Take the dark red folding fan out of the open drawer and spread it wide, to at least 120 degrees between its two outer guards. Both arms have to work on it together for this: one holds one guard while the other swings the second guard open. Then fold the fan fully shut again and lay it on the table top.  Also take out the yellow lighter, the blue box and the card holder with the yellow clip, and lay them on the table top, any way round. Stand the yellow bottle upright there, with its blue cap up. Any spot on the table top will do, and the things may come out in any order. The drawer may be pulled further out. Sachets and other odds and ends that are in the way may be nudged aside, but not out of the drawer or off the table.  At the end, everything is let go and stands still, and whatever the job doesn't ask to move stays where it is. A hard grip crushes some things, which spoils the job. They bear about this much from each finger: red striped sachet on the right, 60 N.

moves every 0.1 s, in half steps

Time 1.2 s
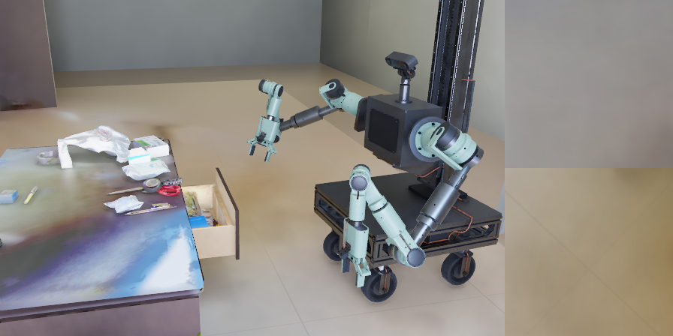C520 R503703816472595489417482553075e523686867 L576731601500600499466501594076e622707602 E500532

R500486500e500486500 L500486500e500486500
R504474501e500472500 L500472500e500472500
R501468503e508468501 L500468500e507464504
R504466501e508464501 L500466500e507460504
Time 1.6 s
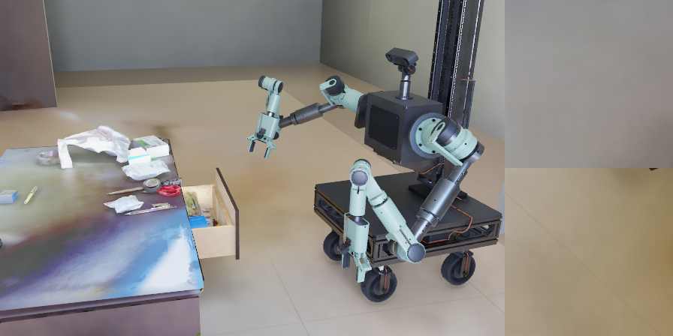C520 R502698816472595489417482553075e523681867 L577726601501600499466501594076e622702601 E500532

R504466501e504464501 L500466500e503464503
R501468503e510466501 L500468500e506462506
R503466503e510464501 L500464500e507460504
R504466501e504464501 L500466500e504462501
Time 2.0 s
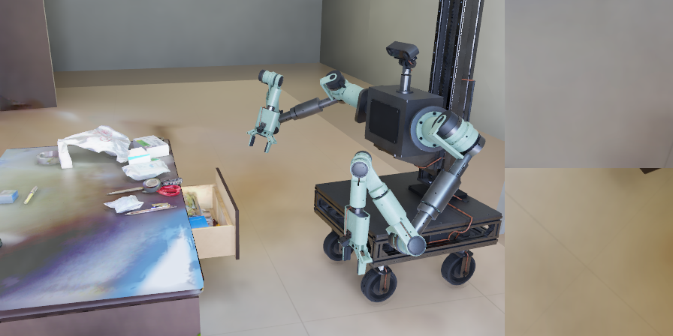C520 R502691816472595488417482553075e522674867 L577719601501600499466501594076e621696601 E500532

R502466501e510466501 L501468498e509462505
R502464501e510464501 L501464498e508458507
R504466501e508466501 L500464500e505462504
R504466501e502466501 L500464500e502464501
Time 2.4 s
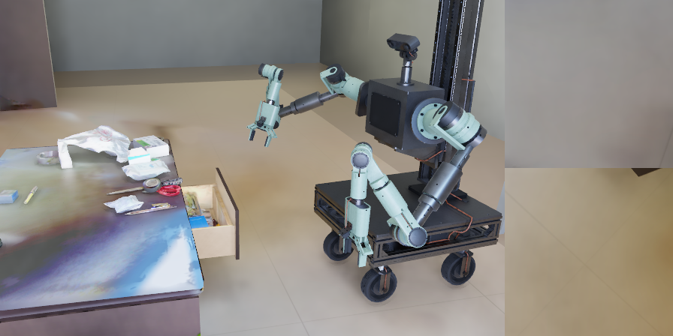C520 R502684816472595488417482553075e523667867 L577712601501600499466501594076e622689601 E500532

R501468503e508466503 L500468500e507464504
R503466503e508464503 L502466501e507462504
R504466501e504464501 L502466501e504464501
R502466501e508466501 L500468500e507462504
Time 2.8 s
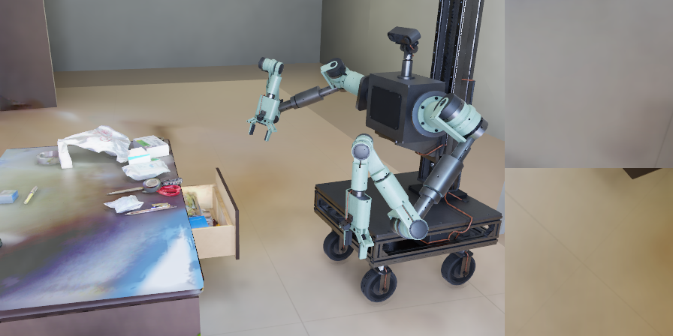C520 R502677816472595489417482553075e522660867 L576705601500600499466501594076e621682601 E500532

R503466503e508464501 L500464500e507460504
R504466501e506466500 L500464500e503462503
R504468501e510466501 L500468500e508462507
R503466503e511464504 L500466500e509458505
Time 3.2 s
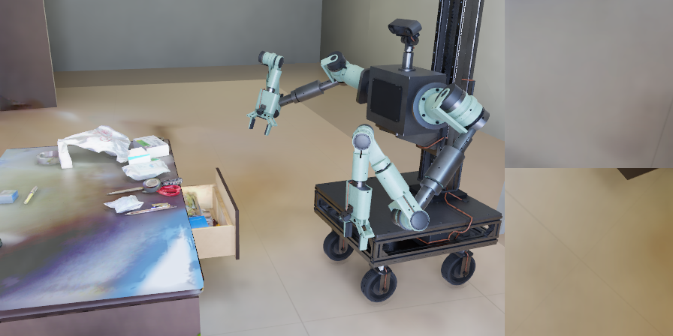C520 R502670816472595489417482553075e523654867 L576698601500600499466501594076e621675601 E500532

R503474503e506474500 L500474500e505470504
R504488501e502488501 L500488500e502488501
Re504498501 Le504496501
Re504500501 Le503498503
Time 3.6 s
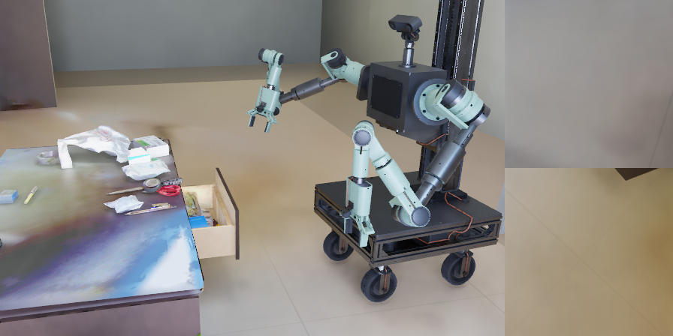C520 R503668816472595489417482553075e523651867 L576696601500600499466501594076e622672601 E500534

R503502503e506500502 Le503498503
R503502503e506500502 Le503498503
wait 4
E500601
E500601
E500554
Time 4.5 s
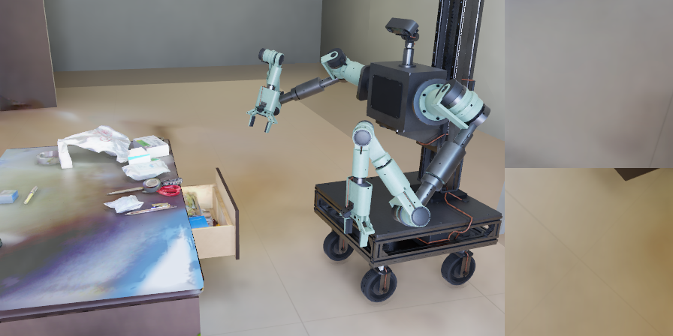C520 R503668816472595489417482553075e523651867 L576696601500600499466501594076e622672601 E500550

E500512
hold
hold
B504501500
B509503499
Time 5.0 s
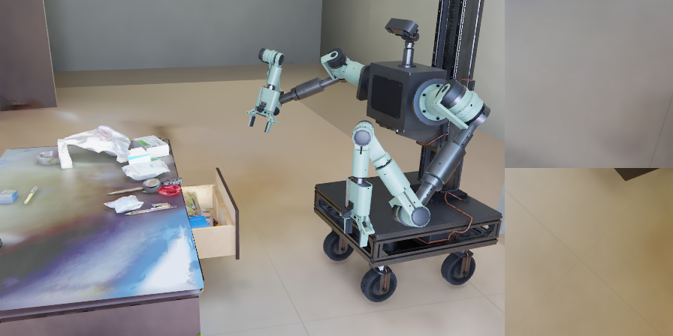C520 R502668816472595489417482553075e523651867 L576696601500600499466501594076e621672601 E500552

B514504498
B517506498
B518506497
B518507497
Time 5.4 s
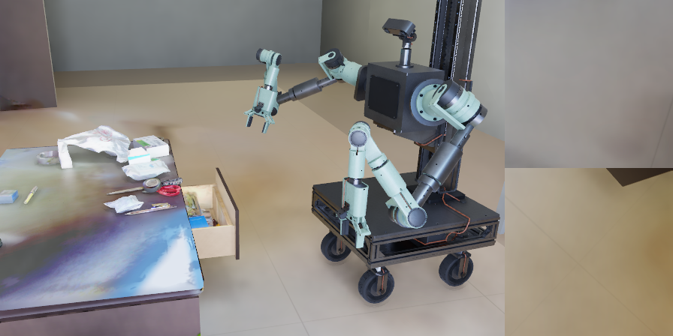C520 R499668814472595489417482553075e520651865 L572696599500600499466501594076e618672599 E500552

B518507497
B518507497
B519507497
B519506497
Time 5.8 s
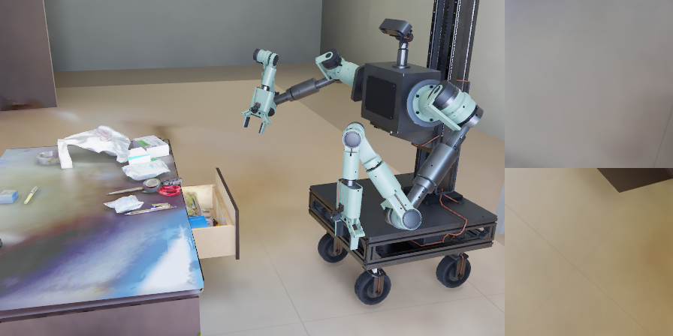C520 R496668812472595489418482554075e516651863 L568696596500600499467501594076e613672596 E500552

B519506497
B518506496
B518507496
B518507497
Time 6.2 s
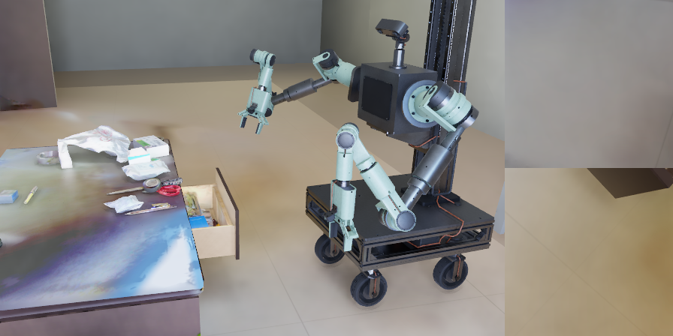C520 R492668810472595489418482554075e514651861 L563696594500600499468501595076e609672594 E500552

B518507497
B519507497
B518506497
B518506496
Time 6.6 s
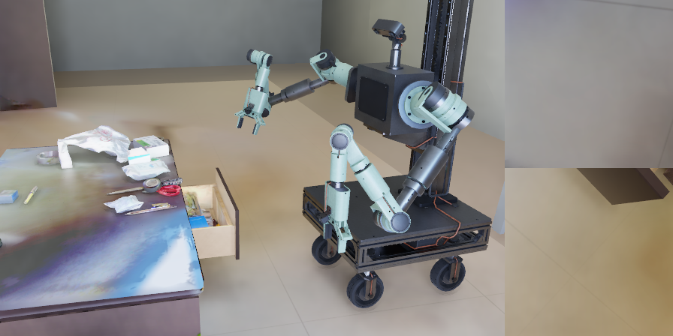C520 R489668808471595489418482554075e510651859 L559696592500600499468501595076e604672592 E500552

B518506496
B518507497
B519507497
B519507497
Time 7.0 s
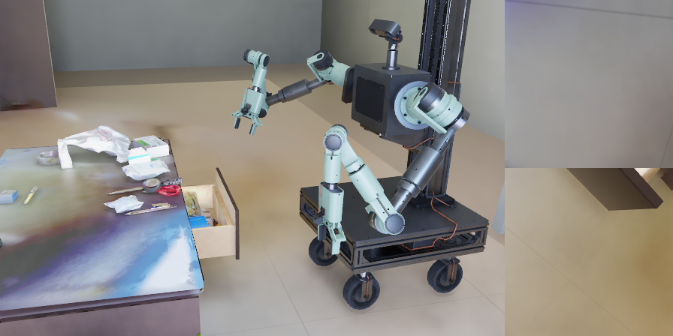C520 R485668806471595489419482555075e507651857 L553696590500600499469501595076e599672589 E500552

B519507496
B518507496
B518507497
B518507497
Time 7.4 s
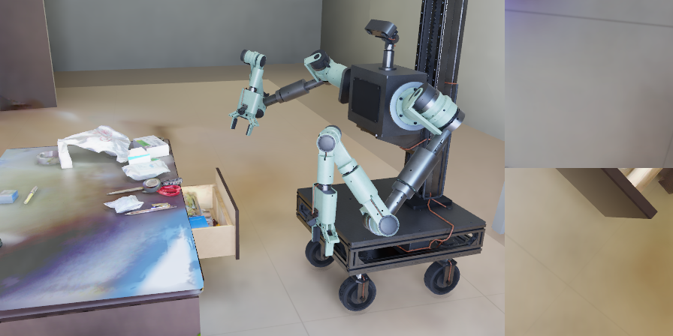C520 R481668804471595490419482555075e503651855 L548696587500600499469501595076e594672586 E500552

B518506497
B518506497
B518506497
B518507497
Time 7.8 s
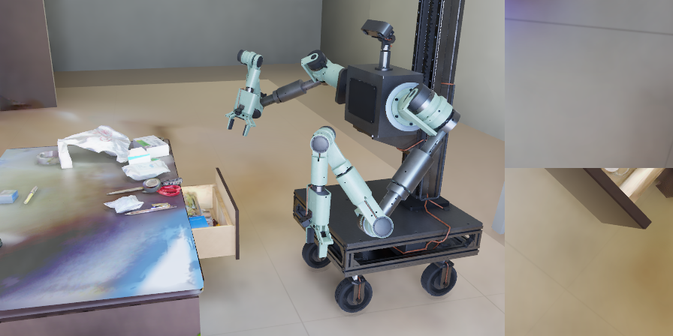C520 R478668803471595490419482556075e500651853 L543696585500600499470501595076e589672584 E500552

B519507496
B519507496
B519507497
B518506497
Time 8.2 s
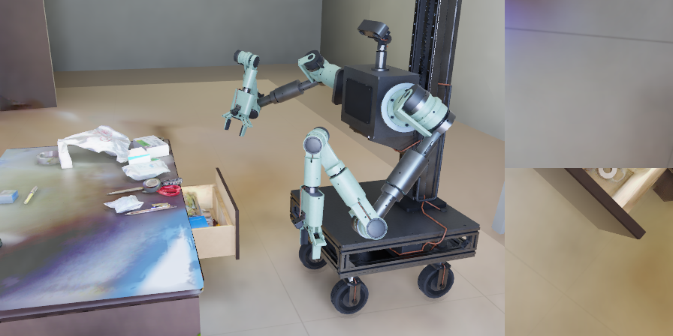C520 R474668801471595490419482556075e497651851 L539696583500600499470501595076e584672582 E500552

B518506497
B518506497
B518507496
B518507496
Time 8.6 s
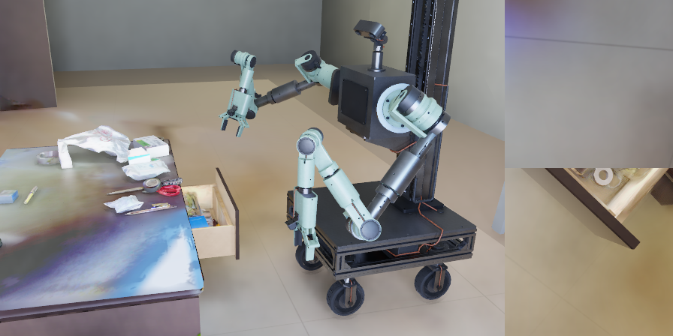C520 R470668799471595490420482557075e493651849 L533696581500600499471501596076e579672579 E500552

B518507497
B518507497
B518507497
B519507497
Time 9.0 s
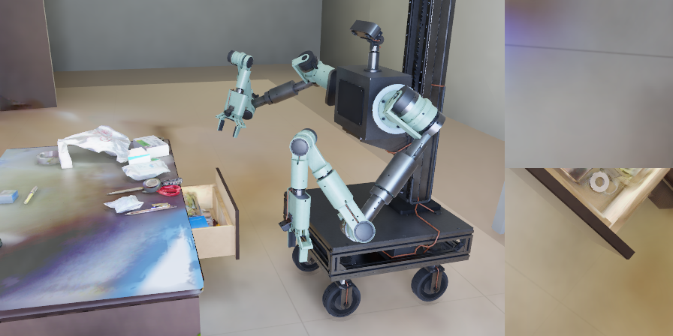C520 R467668797471595490420482557075e490651847 L529696579500600499471501596076e574672576 E500552

B519506496
B519506496
B518506497
B518507497
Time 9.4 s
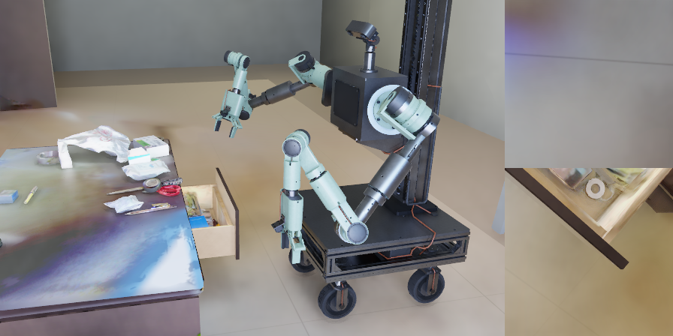C520 R463668796471595490421482558075e486651845 L524696577500600499472501596076e569672574 E500552

B518507497
B518507497
B518507496
B518507496
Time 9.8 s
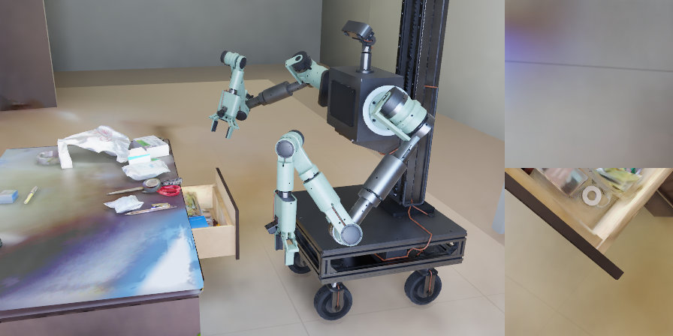C520 R459668794471595491421482558075e483651843 L519696574500600499473501596076e564672572 E500552

B518507497
B518506497
B518506497
B518506497
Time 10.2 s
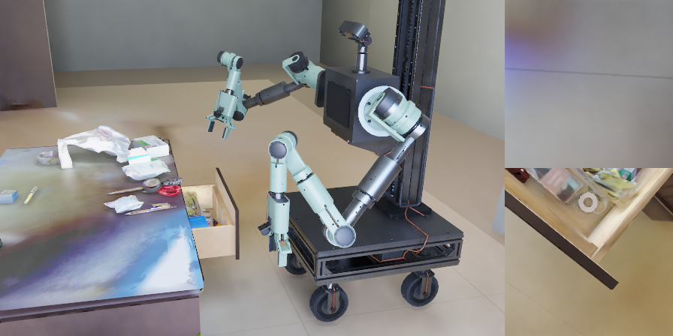C520 R456668792471595491421482559075e480651841 L514696572500600499473501596076e559672570 E500552

B518507496
B519507496
B519507497
B519507497
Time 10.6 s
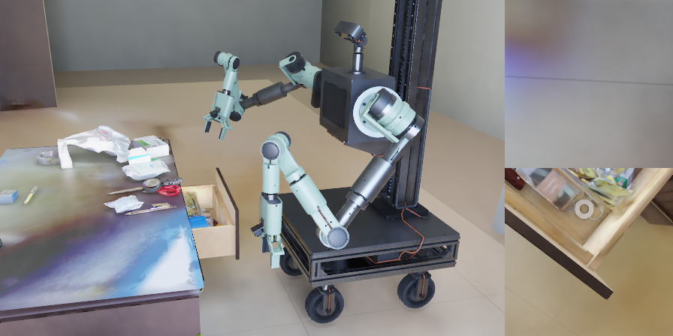C520 R452668790471595491422482559075e476651840 L509696570500600499474501596076e554672567 E500552

B518507497
B518507497
B518506496
B518506496
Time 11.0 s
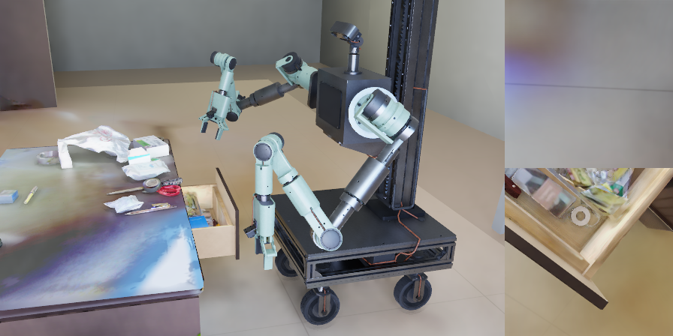C520 R448668789471595491422482560075e473651838 L504696568500600499474501597076e549672565 E500552

B518506497
B518507497
B518507497
B518507497
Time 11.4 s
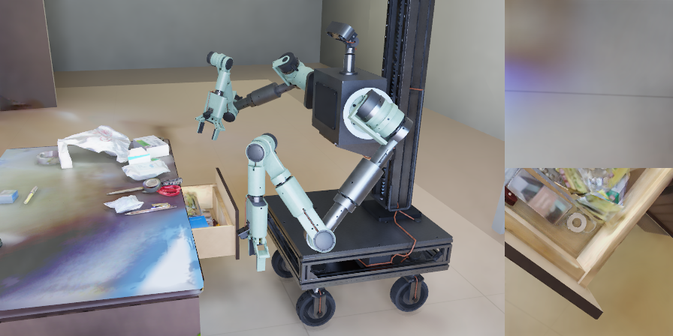C520 R445668787471595491422482560075e470651836 L499696566500600499475501597076e544672563 E500552

B518507496
B518507496
B518507497
B519506497
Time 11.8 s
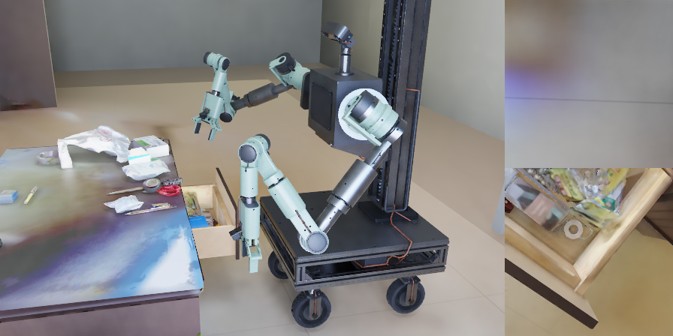C520 R442668786471595491423482561075e467651835 L494696565500600499475501597076e540672561 E500552

B519506497
B519506497
B518507497
B513505497
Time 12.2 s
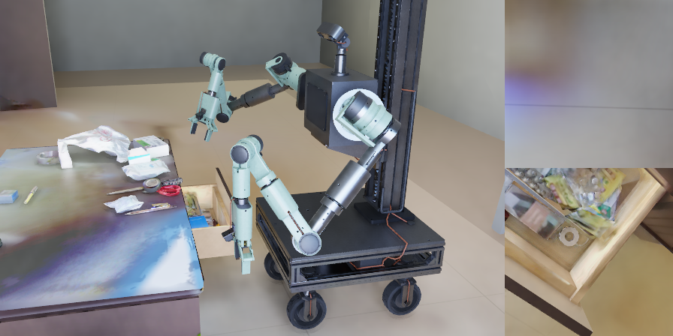C520 R437668784471595492423482561075e463651833 L489696563500600499476501597076e534672559 E500552

B508504498
hold
hold
hold
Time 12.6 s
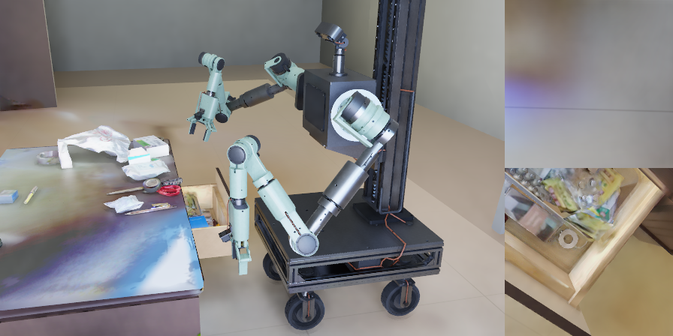C520 R436668784471595492423482561075e462651832 L487696562500600499476501597076e533672558 E500552

hold
R525538499490474498480
R549578499479448493480
R560592505478446489485
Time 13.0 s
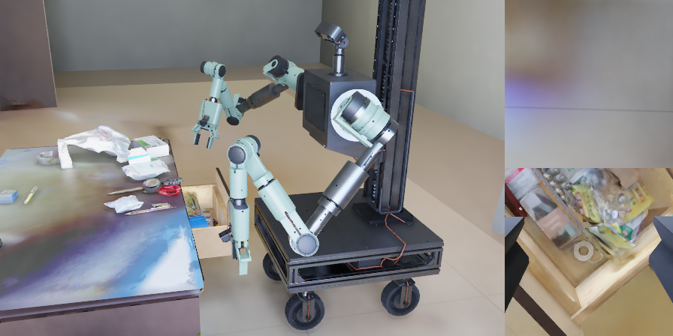C520 R443678783477594476409488539053e479658846 L487696562500600499476501597076e533672558 E500552

R562592506478448489500e659532604
R563592504476448488500e649522577
R562594506476446488500
R563594504478448489500
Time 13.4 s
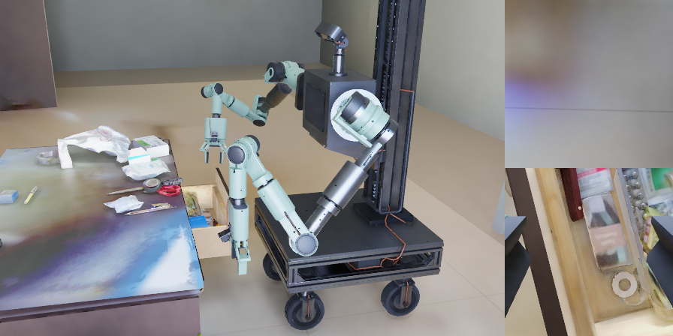C520 R455698784499589454400497497052e507664861 L487696562500600499476501597076e532672558 E500552

R563592502478448489500
R535550500487472493500
R508510500
hold
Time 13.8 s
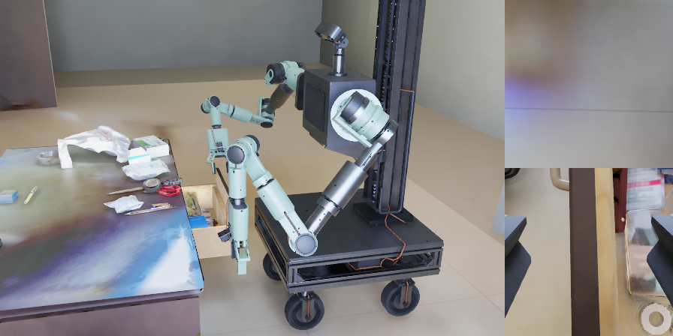C520 R462708784511585449402501480052e514666861 L487696562500600499477501597076e532672558 E500552

hold
hold
R506532501500500500492 L492504543503514505485
R514566503500500500492 L482510588506526511485
R527558506500500498494 L481514602506530512489
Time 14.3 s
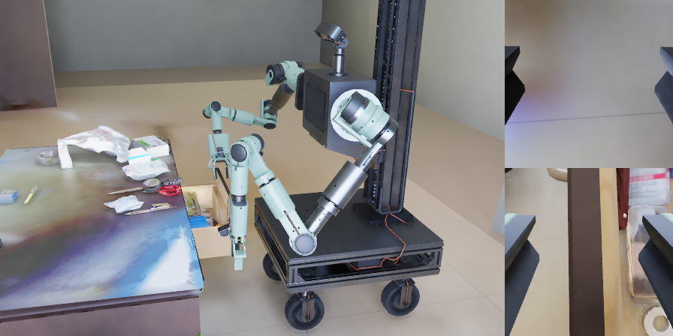C520 R463715784511585448402500480045e519667861 L485697574495600501488498599058e532674563 E500552

R535540508 L481514602506532512500e506510520
R541520509 L481514602506530512500e508506512
R547506510 L481514602506530512500
R549502511 L481512602508530512500
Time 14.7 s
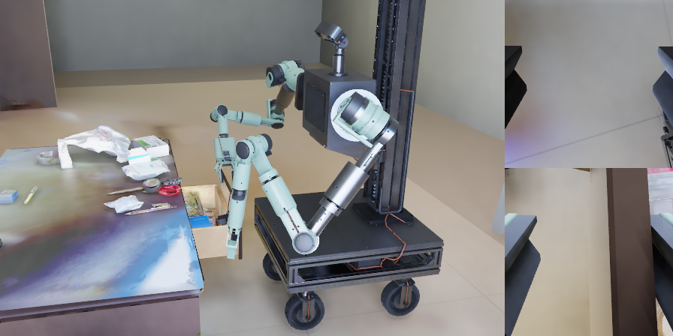C520 R470719786510585448402499480045e528667863 L480700596487599508512494599058e533677568 E500552

R549502511 L481512602508530512500
R537502508 L481514600505530513500
R525502506 L481514600505530513500
R505454497 L481512602506530512500
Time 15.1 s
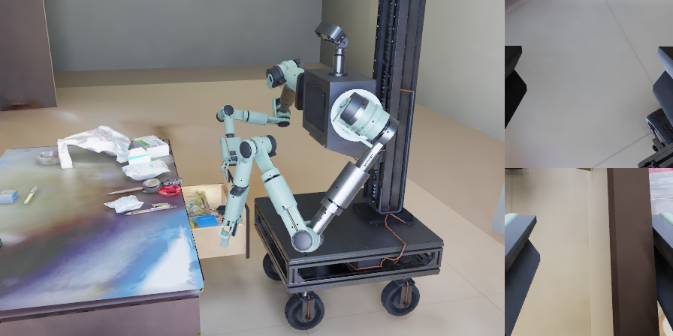C520 R476719787509585448402499480045e535666864 L476703618480597516536492593058e534679575 E500552

R490408492 L481512602506530512500
R500500500500500500500 L500500500500500500500 B500500500
R500500500500500500500 L500500500500500500500 B500500500
R515464495500506490500 L494504527501510504500
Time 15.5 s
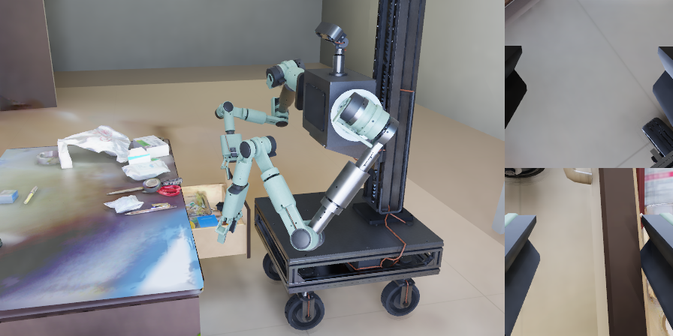C520 R477715787511585448402502482045e533665864 L474704625478596519543492590058e534679577 E500552

R498480498 L499502514
hold
hold
hold
R488476491500500500515 L490506545503514505500
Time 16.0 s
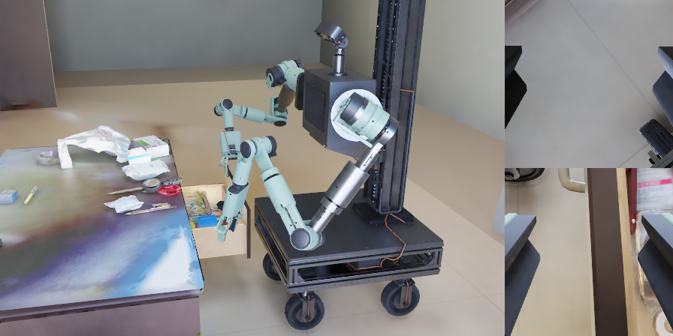C520 R476711786511585448402502482046e529665864 L474704629478595521547492588058e533679579 E500552

R475454482500500500515 L480512590506526512500
R463470463500498502512 L478514606506530512500
R456492451 L478514606506530512500
R455500447 L479512604508530512500
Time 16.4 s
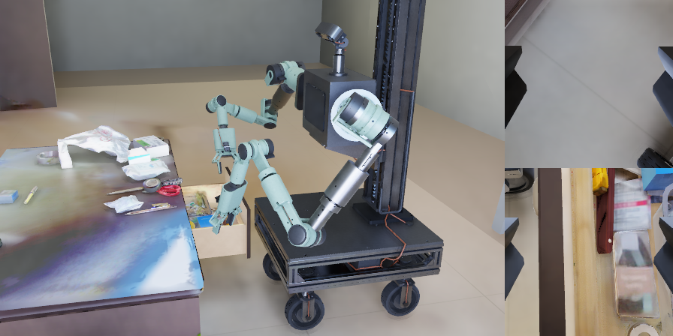C520 R469706778511585448402502481058e517667860 L469708651475592530566493575058e532679584 E500552

R455500445 L479512604508530512500
R457504445 L479512604506530512500
R457510445 L479512604506530512500e470482516
R459518446490500498500 L477512603506530512500e466480513
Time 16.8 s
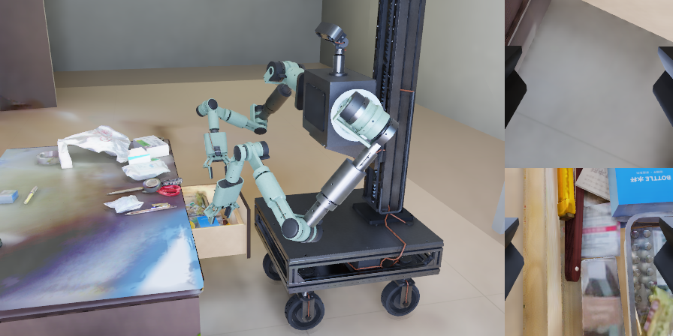C520 R459708766511584447402501481058e506672851 L465711674476588540582496557058e527677590 E500552

R463522445480500498500 L477512603505532513500
R469530448472500496500 L477512603507530514500
R473536449469498493500 L480512604508530512500
R477540450467500492500 L480512606506530512500e456466529
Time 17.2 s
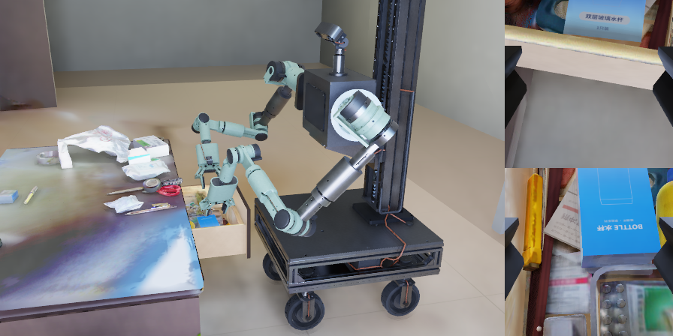C520 R452715755515571431402500479058e507677843 L460714696478584550593503536058e522673596 E500552

R476542452467500492500 L478510606506530512500e450458530
R488524473482500496500 L485504556505516507500
R497506493 L497500514
hold
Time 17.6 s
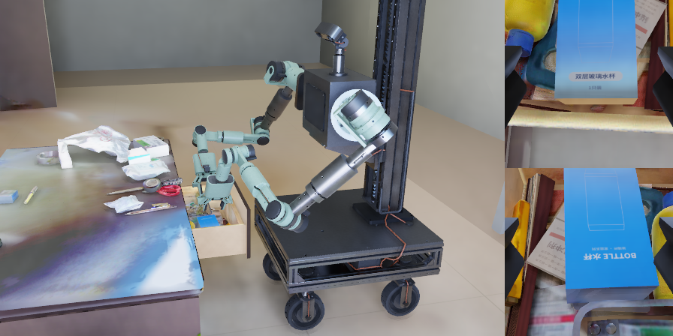C520 R451720750517562424402500479058e509680838 L458715707480582554596507526058e516669600 E500552

hold
hold
R518514475500498500460 L478520514500498500460
R535528453500498500460 L457540529500498500460
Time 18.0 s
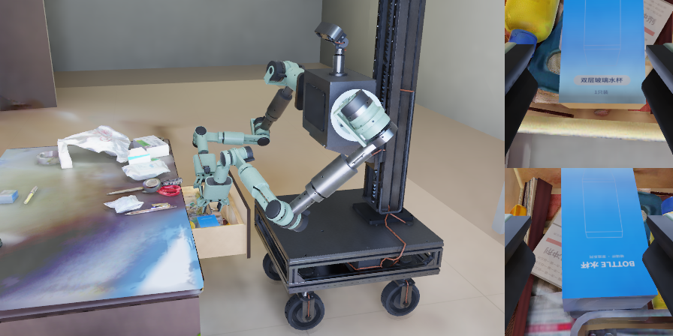C520 R452721747517562423402499478039e510681836 L454718708479582554596506528039e516668602 E500552

R541532444498496500460 L451544534500498500460e473472531
R543534444500496498471 L453542536500496500471e469466530
R544534442500498498490 L451544536500496500491
R542532442500496500500 L451542536
